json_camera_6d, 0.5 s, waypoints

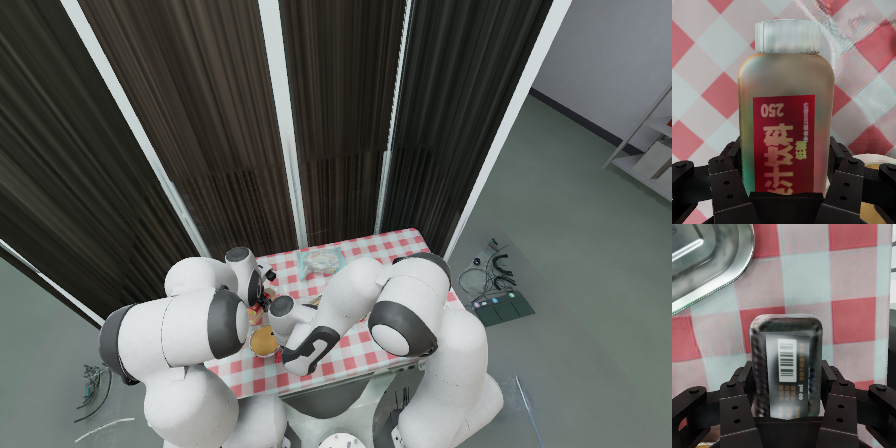R -150 461 1033, 0 71 70, 14 69 -71, 44. L -292 310 1109, 1 67 74, 85 39 -37, 54. Camera 1115, -1 -68 -73
{"right": {"position": [-0.150, 0.461, 1.033], "rotation": [0.990, -0.099, 0.096, 0.137, 0.694, -0.706], "gripper": 0.044}, "left": {"position": [-0.292, 0.310, 1.109], "rotation": [0.533, -0.630, 0.565, 0.846, 0.389, -0.365], "gripper": 0.054}}

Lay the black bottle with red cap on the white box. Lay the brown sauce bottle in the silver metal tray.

{"right": {"position": [-0.081, 0.398, 0.994], "rotation": [0.959, -0.214, 0.186, 0.283, 0.696, -0.660], "gripper": 0.003}, "left": {"position": [-0.282, 0.310, 1.107], "rotation": [0.532, -0.630, 0.565, 0.846, 0.388, -0.365], "gripper": 0.014}}
